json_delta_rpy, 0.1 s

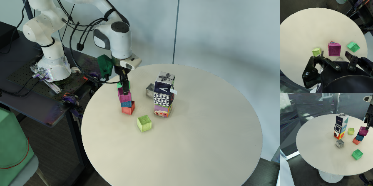R 517 -74 185, -1 0 -100, -68 73 0, 88. Camera 1067 -875 1115, -35 61 -71, 87 49 -1

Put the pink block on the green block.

{"arm": {"position": {"x": -0.2, "y": -0.1, "z": -7.4}, "rotation": {"roll": 0.1, "pitch": -0.2, "yaw": -0.1}}}
